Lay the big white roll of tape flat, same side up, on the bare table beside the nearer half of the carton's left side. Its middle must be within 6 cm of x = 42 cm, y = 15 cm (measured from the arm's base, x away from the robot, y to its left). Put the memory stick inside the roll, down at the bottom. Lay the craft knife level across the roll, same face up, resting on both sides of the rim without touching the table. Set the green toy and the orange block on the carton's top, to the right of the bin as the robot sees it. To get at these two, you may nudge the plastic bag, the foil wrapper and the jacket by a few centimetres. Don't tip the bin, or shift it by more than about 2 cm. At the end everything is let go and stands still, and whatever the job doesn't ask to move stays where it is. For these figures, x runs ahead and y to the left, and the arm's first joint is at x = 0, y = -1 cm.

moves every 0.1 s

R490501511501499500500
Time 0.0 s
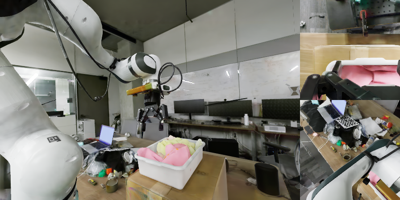C499 R499533376492596473421511561088e422448308

R480502522
R478502524501498500500
R472503530502498500495
R470503533503498500500
R467504537503498500500
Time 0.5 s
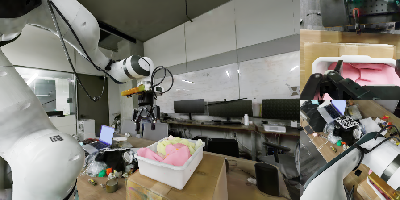C499 R490534385493596474419510558083e422448308

R474504530
R473504531503499500500
R472504533503499500500
R469503537503499500500
R474502531
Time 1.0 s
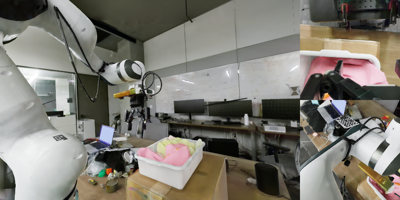C499 R481535394495597476417509555083e422448309

R474502532503499500495
R473501535503499501495
R469501539503499501500
R474501533
R473502534502499501500
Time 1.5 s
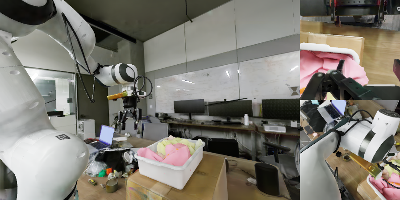C499 R470536406496597478415509553078e424447313

R472504536503499501500
R469505540503498501500
R474504533
R473506533502499501494
R472508535503499501494
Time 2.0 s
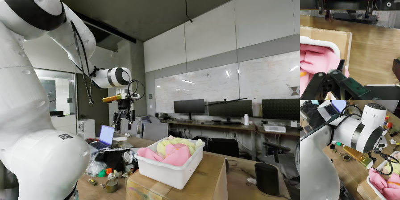C499 R461538416497598479414508550077e425446317

R469510539503499501500
R474509532
R474512532502499501500
R473514533503499501500
R470517537503498501500
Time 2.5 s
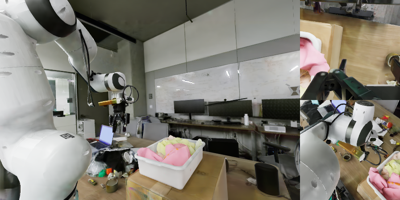C499 R452543427498598483412507547072e428446324

R475514530502499501500
R475518530502499502494
R475521531503499502494
R473525534503498501495
R477520528
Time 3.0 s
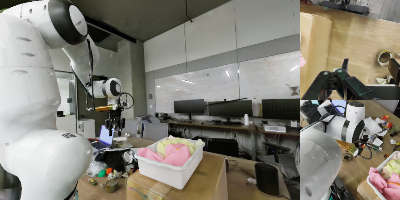C499 R443551437498599485410505544066e431446332

R478523528502499501500
R480525528502498500500
R480530530502498500500
R484525525
R484528525502498499494
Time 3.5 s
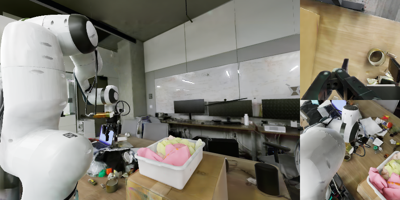C499 R435560445497599487409502541065e434448342

R485531526502498499494
R483535527503497498500
R486529522502498499500
R486531522502498499500
R487533522502498499500
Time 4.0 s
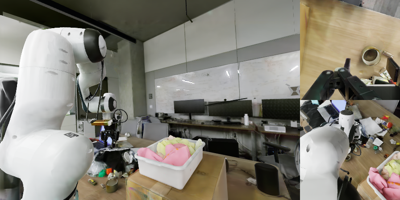C499 R429572452498599490408502538060e437450352

R486538524502498499500
R488531520
R488534521502498499494
R488535522503498499494
R486539524503497499500
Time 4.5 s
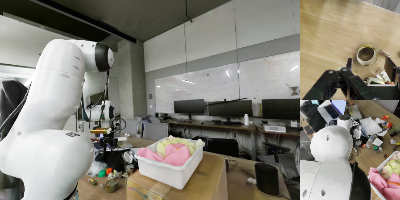C499 R425585458498600492406501535054e440455362

R488532519502498499500
R488534520502498499500
R489536522502498499500
R488539525503498498500
R491533521
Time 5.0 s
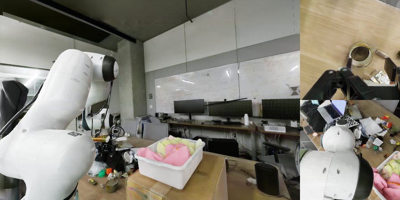C499 R420598463499600494405501532054e441462372

R490535521502499499495
R489537522502498499495
R488540525503498499500
R491533521503498498500
R490535522503498498500
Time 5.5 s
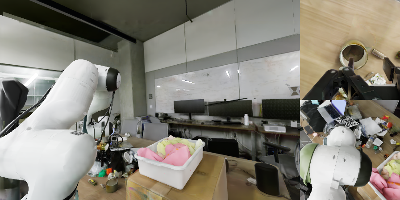C499 R415611468499600496404500529049e441471382

R490535522503498498500
R490535523503498499500
R491533521502498499500
R495524517
R496520516502499498495
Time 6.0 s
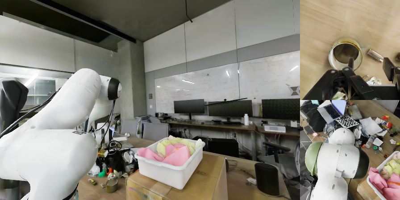C499 R411622473498600497404499526049e439479390

R497516515502500498495
R497515513503500498500
R497513512502500498500
R498512510502499498500
R499511510
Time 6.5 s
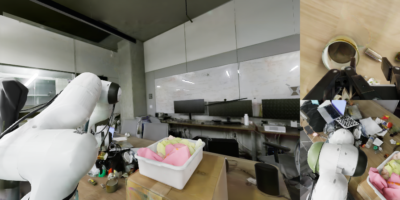C499 R409627475498600498403499526044e438484393

R499510510
R500510510
R500509509
R501507508
R501504506
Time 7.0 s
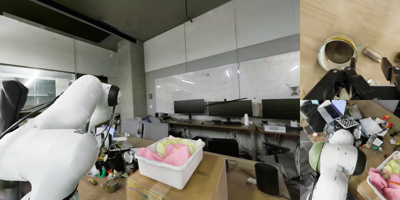C499 R408629477498600498403499525044e438486395

R502502506
R502501505
R502501505
R502501504
R502501503
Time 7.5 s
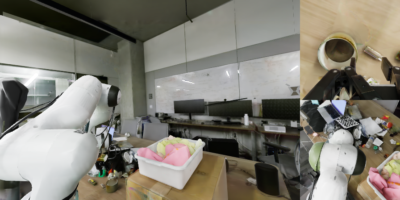C499 R409630478499600499403500525044e437487395

R501501502
hold
hold
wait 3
R506512500
R512523500
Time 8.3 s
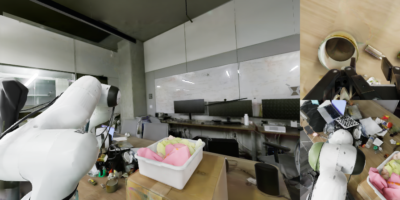C499 R410631478500600499403501525044e437488395

R512523500
R509528500
R505527501
R503525502
R502521503
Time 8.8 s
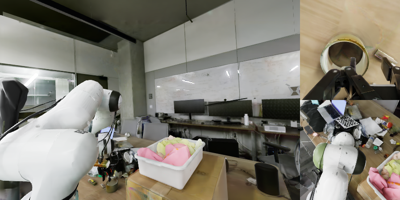C499 R413640478500600499403501526044e438493398

R501518503
R500515503
R500512502
R500511502
R500508502
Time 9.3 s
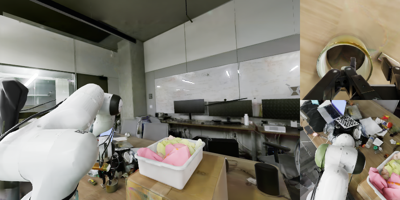C499 R413646478500600499403500526044e437497400

R500508501
R500508501
R500507501
R500505501
R500503501
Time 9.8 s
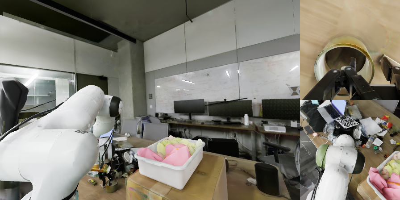C499 R413648478500600499403500526044e437500401

hold
hold
hold
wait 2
R500500500501499500460
R500500500501499500460
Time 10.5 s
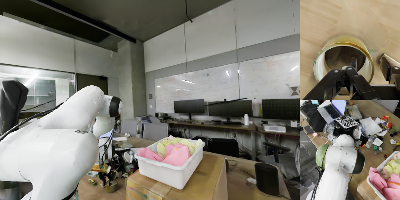C499 R413649479500600500403500526037e437500401

R500500499500499500460
R500500498500500500468
R500500498500500500477
R500499498500500500486
R500499498500500500493
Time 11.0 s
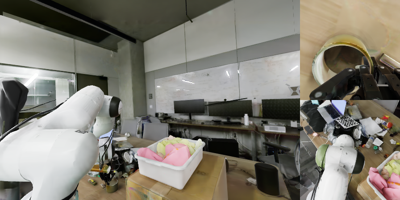C499 R413649479500600500403500525007e437500401

R500499498500500500493
R500499498500500500494
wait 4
R500489498
R500478498500502500494
R507460491499504500494
R514443485499506500494
